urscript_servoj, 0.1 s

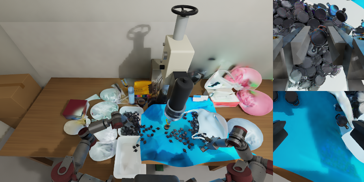R joints 136 -28 -87 -121 84 129 12, 321 -460 159, 30 3 -95, 61 -77 17, 82. L joints 18 77 -28 -78 -62 83 -15, 489 128 116, 22 -31 -93, -83 -55 -1, 24. Camera -53 62 1222, 66 3 -75, 3 -100 -1
servoj([2.3652, -0.4832, -1.5200, -2.1146, 1.4580, 2.2565, 0.2180]) # right
rq_move(2) # right
servoj([0.3141, 1.3355, -0.4948, -1.3533, -1.0785, 1.4465, -0.2621]) # left
rq_move(182) # left

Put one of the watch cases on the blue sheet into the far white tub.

servoj([0.3680, 1.3285, -0.4789, -1.3106, -1.0571, 1.3880, -0.2357]) # left
rq_move(222) # left
